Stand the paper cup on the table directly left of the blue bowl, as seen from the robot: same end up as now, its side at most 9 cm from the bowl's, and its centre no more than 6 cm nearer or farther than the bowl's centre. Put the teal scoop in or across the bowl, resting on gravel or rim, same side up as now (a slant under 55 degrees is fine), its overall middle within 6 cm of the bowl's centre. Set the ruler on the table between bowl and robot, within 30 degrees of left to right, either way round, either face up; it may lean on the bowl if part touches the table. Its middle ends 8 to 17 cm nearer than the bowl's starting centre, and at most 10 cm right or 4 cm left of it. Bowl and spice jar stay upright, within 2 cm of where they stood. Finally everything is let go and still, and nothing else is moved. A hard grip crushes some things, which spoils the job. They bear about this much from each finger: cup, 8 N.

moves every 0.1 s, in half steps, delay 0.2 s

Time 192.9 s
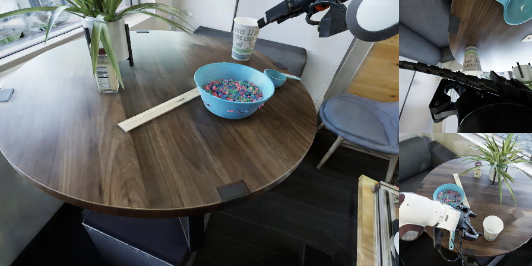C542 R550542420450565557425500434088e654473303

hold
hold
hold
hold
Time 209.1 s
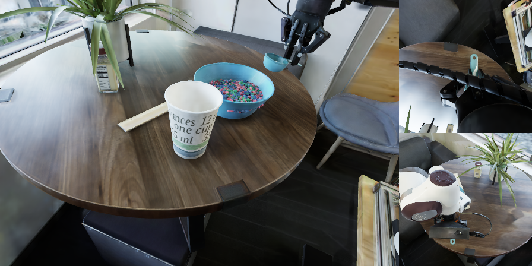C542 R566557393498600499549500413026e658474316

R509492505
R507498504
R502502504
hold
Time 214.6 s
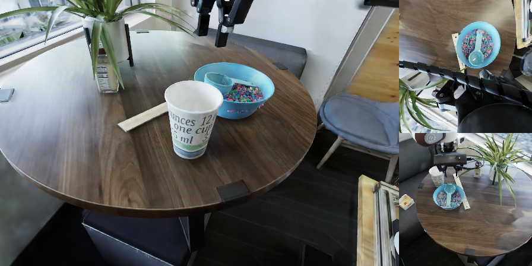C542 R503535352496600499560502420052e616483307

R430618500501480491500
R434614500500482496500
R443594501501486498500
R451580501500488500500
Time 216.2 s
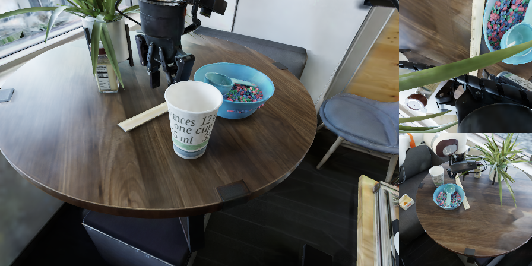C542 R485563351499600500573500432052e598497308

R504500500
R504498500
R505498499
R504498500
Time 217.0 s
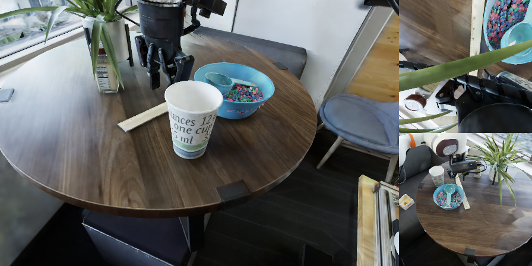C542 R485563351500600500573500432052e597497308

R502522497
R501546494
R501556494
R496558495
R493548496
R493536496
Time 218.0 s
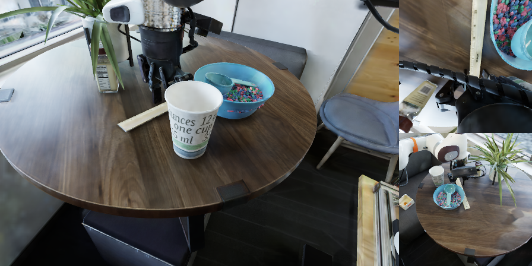C542 R486572351503600499573498431052e596498308

R497508493501498505460
R501510491501498503460
R503512490501498503469
R503512490501498503470
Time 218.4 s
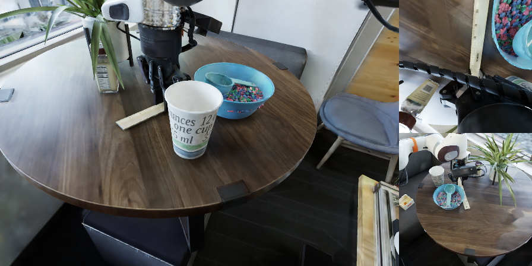C542 R485571351501600500573499431030e596498308

R503512490500498500470
R504512493
R503512495
R505512496
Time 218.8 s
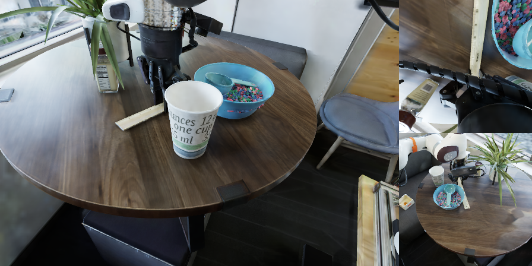C542 R485571351500600500573500432030e597498308

R505512496
R500504504
R495494513
R489482522
R484468530
R477432542
R472400551
R473416542
R476446528
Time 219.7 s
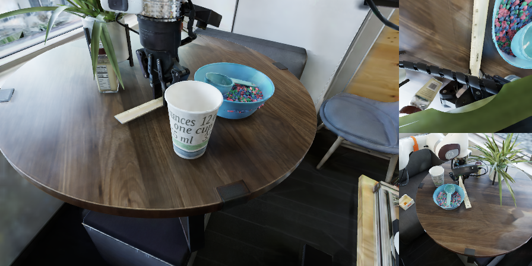C542 R484565354501600500572500431030e595500310

R482480515
R485498505
R489500503
R492496502
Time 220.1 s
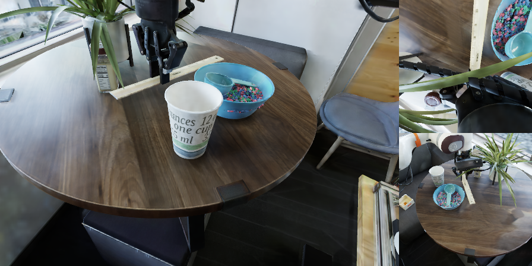C542 R482559358500600500572500431030e592504314

R490488506
R490480506
R490476501
R492480498
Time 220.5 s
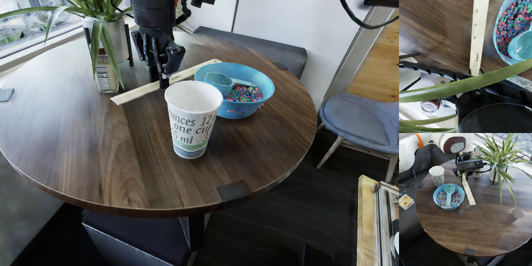C542 R482561358502600499573498432030e591506315

R496488495
R499496497
hold
R503504499
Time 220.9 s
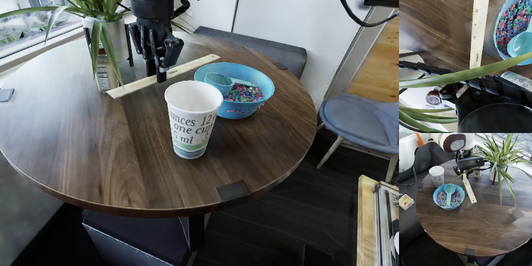C542 R481558358501600500574499432030e590507315

R503504499
R503504499
hold
hold
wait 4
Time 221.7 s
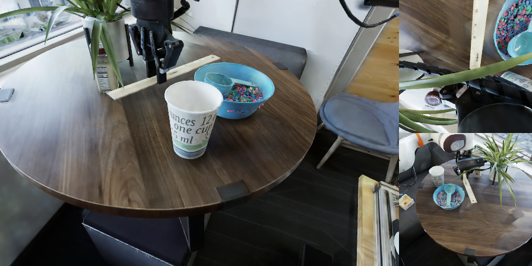C542 R481559358501600500574499432030e590507315

hold
R500496500
R509472505
R514448511501496503490
R539416516501492503490
R564390522500488500490
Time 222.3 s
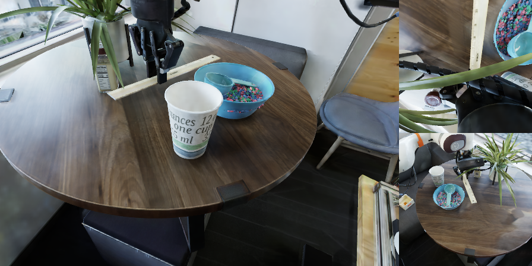C542 R481557358500600500574499432030e591506315

R601392514501486498490
R628404504502486497490
R652438484501484494490
R662464467499484495490
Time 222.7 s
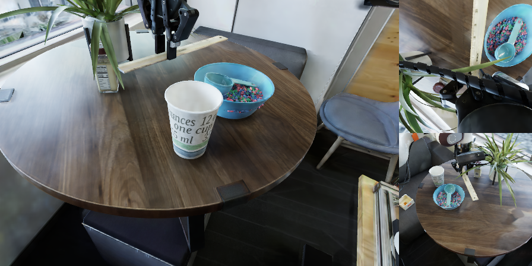C542 R489542361498600500577502436030e599497314

R664486456499484497490
R662500455500484500490
R665506454500484500490
R666506452501484503490
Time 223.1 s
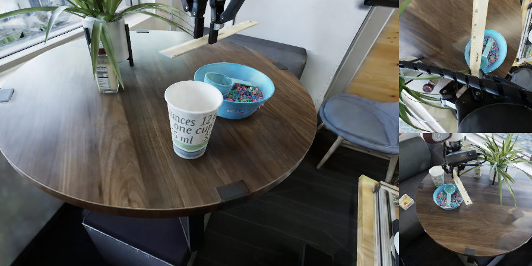C542 R510535357501600500581499441030e618483310

R664514451501484503490
R660522451501482505490
R647548453503482507490
R635570457503482507490
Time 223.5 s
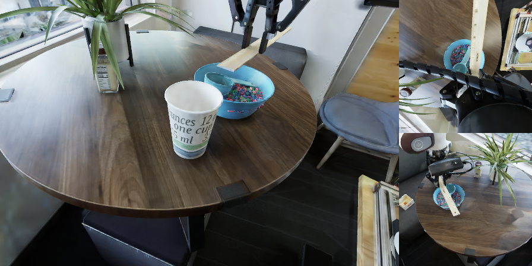C542 R533536350503600498584497447030e642475309

R610598464503484507490
R590614470504484505490
R569620478506486506490
R556618484506488506490
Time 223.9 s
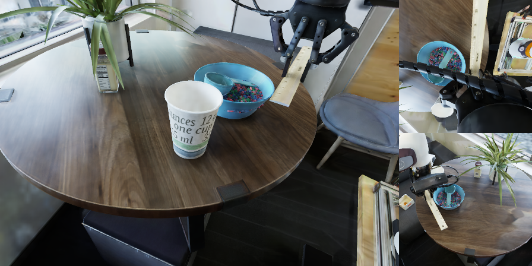C542 R552552342503600498589496454030e663474309

R535596495506492506490
R520576505506494506490
R507546516506496506490
R501526522504498505490
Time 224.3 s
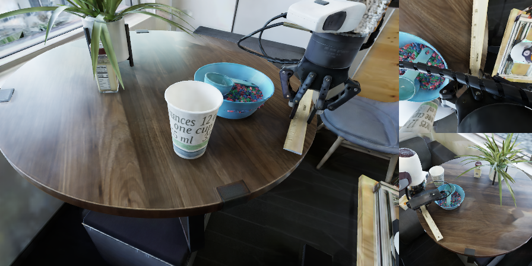C542 R558568338503600498590497457030e669474309

R496512526504500505490
R495506527504500505490
R495506527504500505490
R496506526
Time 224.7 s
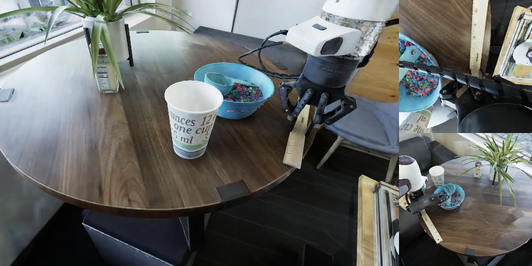C542 R558572337502600498591497458030e669474309

R496506526505500503514
R496506526503500502512
R496506526503500502512
R500500500500500500507
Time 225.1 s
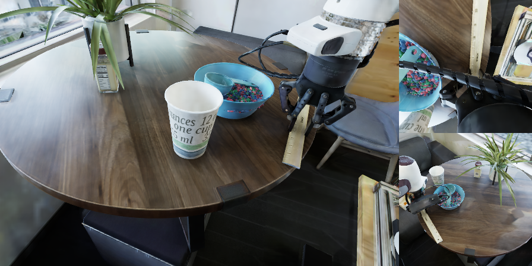C542 R558572337501600498591498458035e669474309

R500500500
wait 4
R499476502
R499450502
R508416498
R516386496
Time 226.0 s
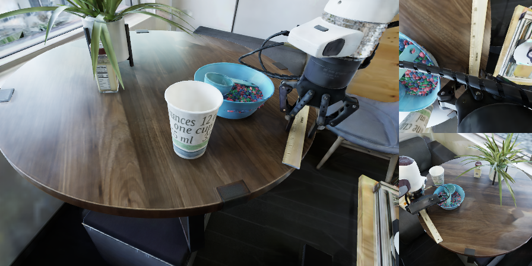C542 R558571337501600498591498458042e671475309

R537358485
R554346476
R559356475
R558370477
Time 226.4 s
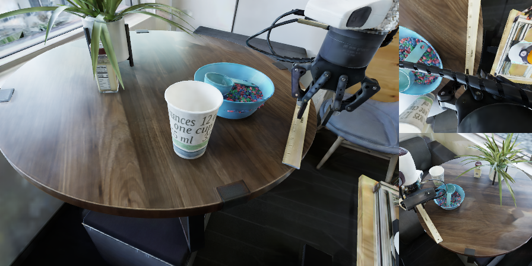C542 R562557334502600498592498460042e677476308

R539412489500506500500
R523446497501506498500
R510472503499506497500
R503482507500508496500
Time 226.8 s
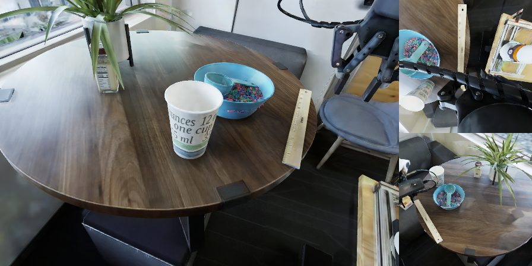C542 R569543330500600498592500461042e685479307

R500484507500508496500
R500484507500508496500
R498484508500506496500
R496488507
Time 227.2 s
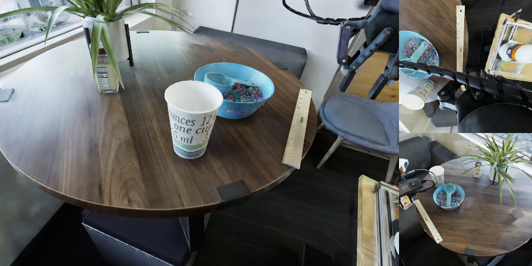C542 R569542330500600498591499460042e686479307

R495494504
R495498501
hold
hold
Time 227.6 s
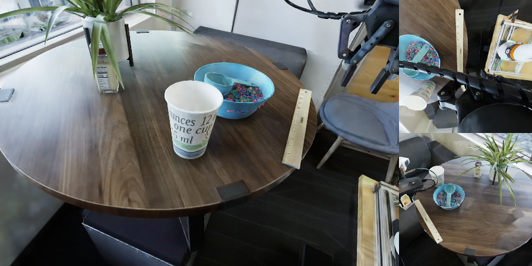C542 R569540331502600499591498458042e685479307

hold
hold
hold
hold
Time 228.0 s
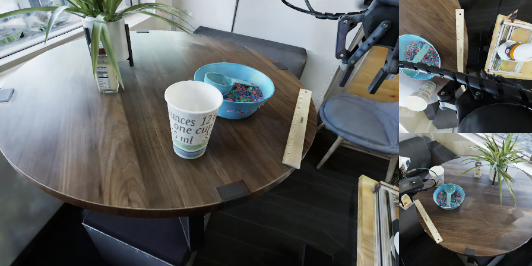C542 R569540331502600498591497458042e684478307

hold
hold
hold
hold
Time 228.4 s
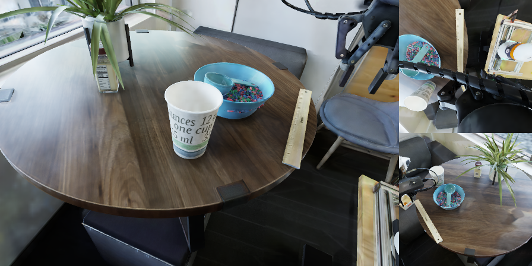C542 R569540331502600498591497458042e684478307

hold
hold
hold
hold
